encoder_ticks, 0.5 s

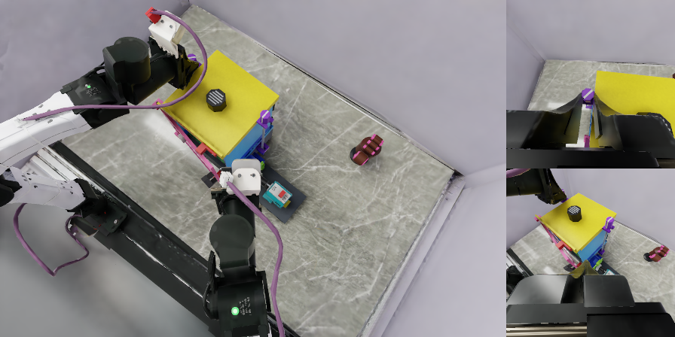R joints 43 68 69 -19 5 3, 286 -47 335, 74 60 -30, 62 -78 -2, 0. L joints -17 85 77 -12 -18 -6, 452 215 306, 94 2 -33, 2 -100 0, 22. Camera 201 -149 883, 20 15 -97, 58 -81 0
2543,2820,2831,1834,2105,2085,0,1850,3012,2921,1913,1843,1979,22

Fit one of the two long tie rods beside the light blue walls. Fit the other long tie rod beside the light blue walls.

2530,2811,2813,1820,2068,2064,0,1762,3131,3085,1732,1513,1763,7
